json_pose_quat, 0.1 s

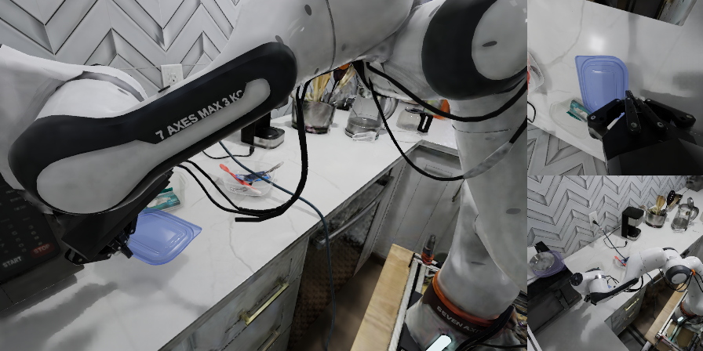R 539 385 69, 5 -25 -97, -16 95 -26, 2. Camera 155 508 446, 49 -70 -52, -80 -60 5
{"arm": {"position": [0.539, 0.385, 0.069], "rotation": [0.012, -0.085, 0.988, -0.129], "gripper": 0.002}}

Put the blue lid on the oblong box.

{"arm": {"position": [0.540, 0.373, 0.127], "rotation": [0.016, -0.115, 0.985, -0.129], "gripper": 0.000}}
